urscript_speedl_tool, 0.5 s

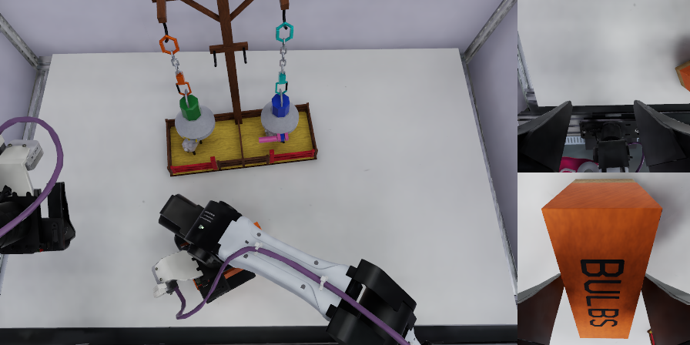R -75 821 143, -15 98 -11, -49 2 87, 86. L -361 651 160, 0 88 48, 100 -1 1, 72. Camera 899, -2 93 37, 100 2 0

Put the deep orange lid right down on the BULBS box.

speedl(in_tool([0.018, 0.006, -0.088, -0.05, 0.01, 0.01]), a=5) # right
rq_move(0) # right
speedl(in_tool([0.000, 0.000, 0.000, 0.00, 0.00, 0.00]), a=5) # left
rq_move(42) # left
